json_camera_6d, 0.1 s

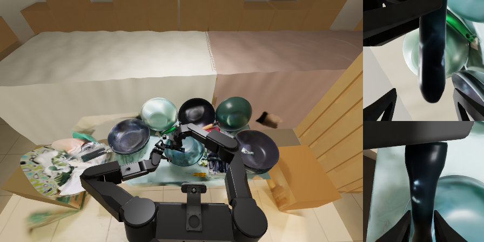R -66 180 1144, -42 67 61, -13 -71 69, 28. L -149 157 1114, 12 -64 76, -41 66 62, 69. Camera 1171, -1 -64 -77
{"right": {"position": [-0.066, 0.180, 1.144], "rotation": [-0.898, -0.208, -0.387, -0.132, -0.713, 0.689], "gripper": 0.028}, "left": {"position": [-0.149, 0.157, 1.114], "rotation": [0.902, 0.391, 0.184, -0.414, 0.662, 0.624], "gripper": 0.069}}

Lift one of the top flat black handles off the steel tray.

{"right": {"position": [-0.063, 0.179, 1.145], "rotation": [-0.902, -0.218, -0.373, -0.112, -0.715, 0.690], "gripper": 0.000}, "left": {"position": [-0.151, 0.157, 1.113], "rotation": [0.903, 0.389, 0.183, -0.413, 0.664, 0.624], "gripper": 0.070}}
